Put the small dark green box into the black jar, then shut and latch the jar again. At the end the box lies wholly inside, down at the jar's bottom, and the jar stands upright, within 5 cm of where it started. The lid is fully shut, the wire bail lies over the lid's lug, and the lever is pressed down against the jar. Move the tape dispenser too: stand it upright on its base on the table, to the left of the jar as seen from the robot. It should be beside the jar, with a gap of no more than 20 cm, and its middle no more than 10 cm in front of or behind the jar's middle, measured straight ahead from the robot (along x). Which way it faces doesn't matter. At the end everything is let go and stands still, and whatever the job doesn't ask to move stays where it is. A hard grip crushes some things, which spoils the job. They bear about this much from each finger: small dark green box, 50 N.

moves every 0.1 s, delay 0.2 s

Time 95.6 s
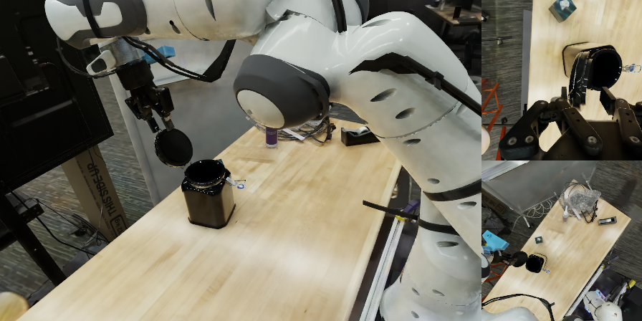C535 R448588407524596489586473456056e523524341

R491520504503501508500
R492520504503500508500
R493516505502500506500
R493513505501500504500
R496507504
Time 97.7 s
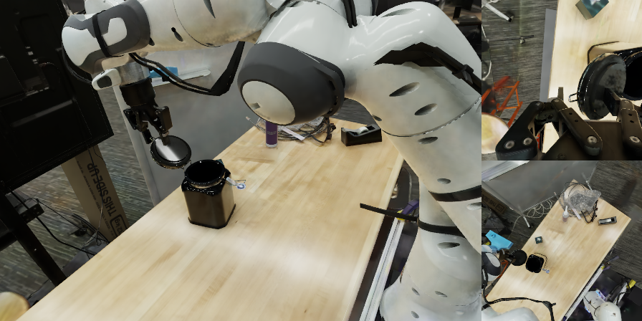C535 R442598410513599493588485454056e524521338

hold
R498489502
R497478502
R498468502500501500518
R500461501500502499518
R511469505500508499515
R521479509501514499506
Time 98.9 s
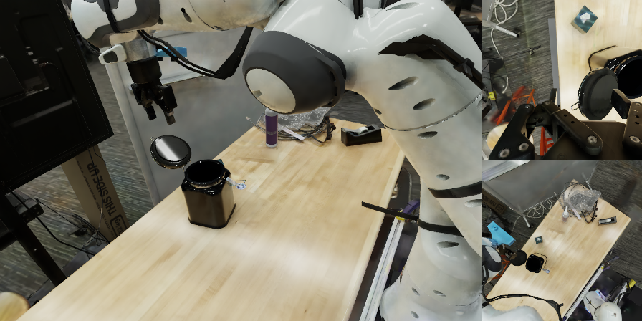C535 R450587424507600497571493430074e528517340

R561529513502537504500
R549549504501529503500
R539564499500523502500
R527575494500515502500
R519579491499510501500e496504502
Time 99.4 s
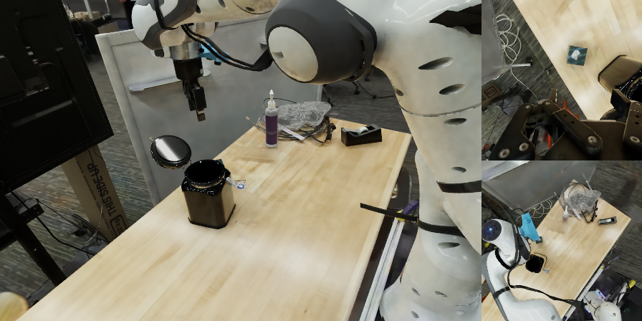C535 R469598438501600500536500407074e534511340

R512569491499506500500
R509558493499504500500
R507540495500503500500
R506527496
R504514495
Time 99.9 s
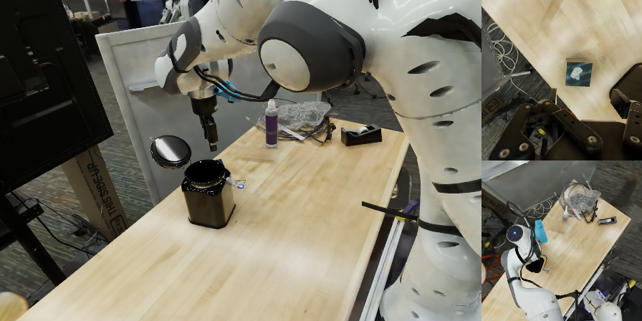C535 R474623437501600500529500404074e532514341

R504506494
R504502494
R504501494
R504501494
R504501494
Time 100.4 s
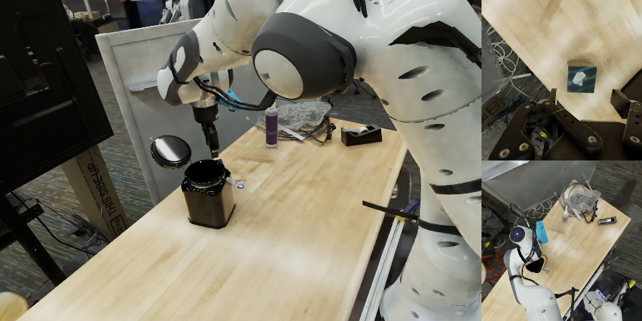C535 R474626438501600501529500404074e530516341

R504501494
R503499494
R501498494
R500496495
R500497496
R500498498
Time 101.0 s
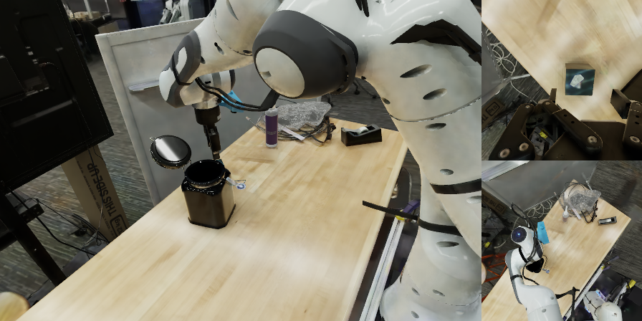C535 R475627437501600500528500404074e531515341

hold
hold
hold
hold
hold
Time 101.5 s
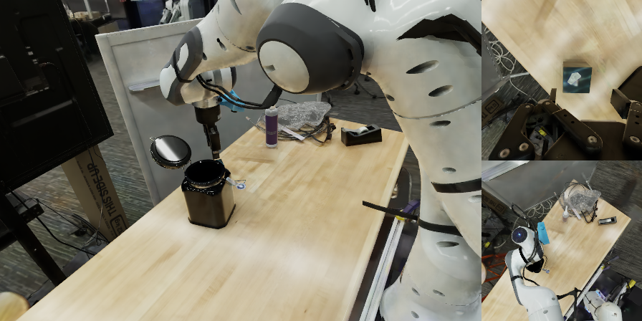C535 R475626436500600499528500404074e531514341

R501500502
R501500502
R501510503
R502520504
R501531504
R500539505
R499537505
R499532506
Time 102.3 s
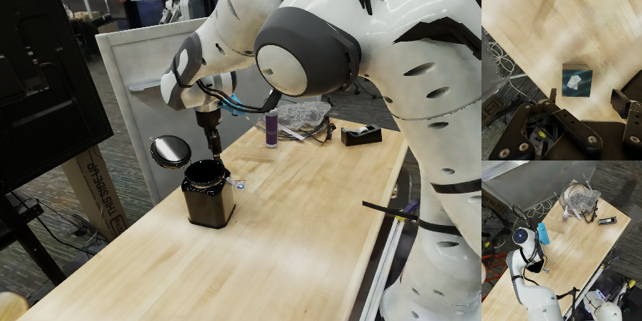C535 R475631435501600500529500404074e530516341

R499521506
R498512506
R497506505
R496503505
R496503504
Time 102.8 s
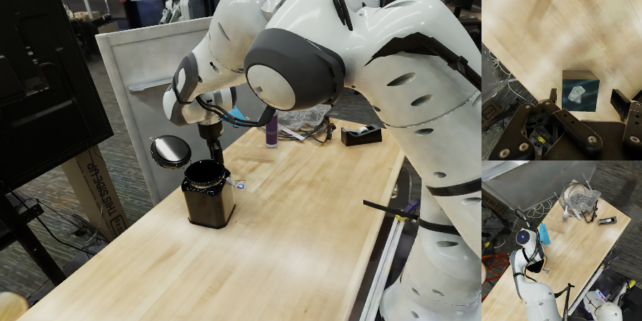C535 R476639436502600501529500404074e527519342

R496503504
R497502504
R497501504
R497501504
R497501502
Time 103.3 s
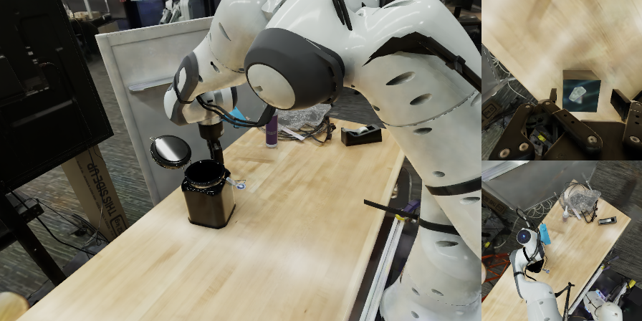C535 R476639436500600500528500404074e527519343

R498501501
hold
hold
hold
R501499498
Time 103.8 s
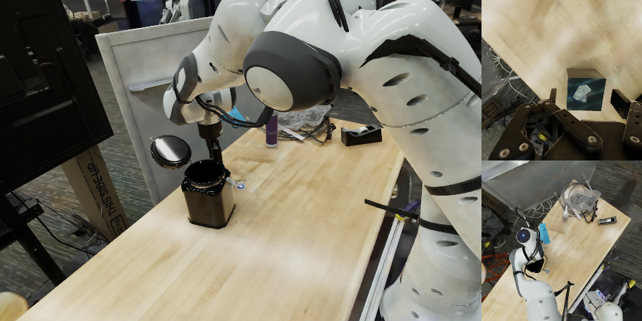C535 R475639437500600501529500404074e527520344

R501499498
R501499498
R501499498
R501499498
R501499498
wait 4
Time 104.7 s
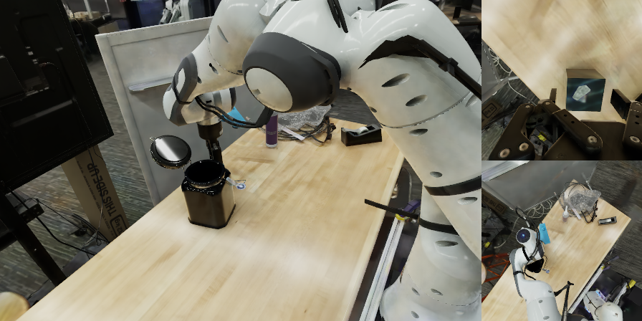C535 R475640437501600500529500404074e527520344

hold
R501498500500501500460
R501499500500501500460
R500499500500501500460
R500499499500501500460
R500499499500501500460
R500499499500501500460
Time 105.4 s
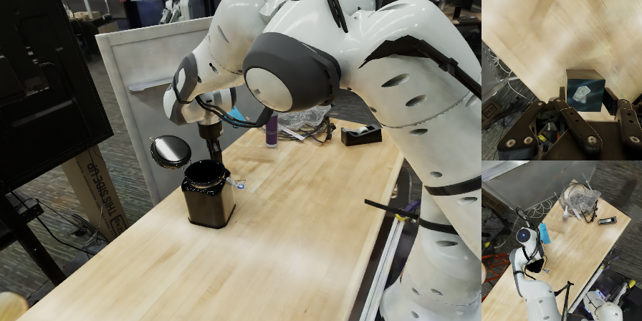C535 R475639437501600500528500404050e527520344

R500499499500501500460
R500499499500500500460
hold
hold
hold
